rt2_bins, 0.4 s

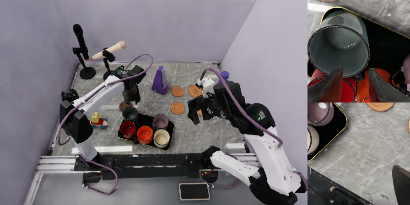R 170 -202 303, 60 36 -71, 51 -86 0, 88. L 293 101 166, 28 5 -96, 16 -99 -1, 29. Camera -124 7 858, 51 -3 -86, -2 -100 2

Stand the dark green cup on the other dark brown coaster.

0 128 128 128 128 128 128 0 118 122 120 128 130 118 169
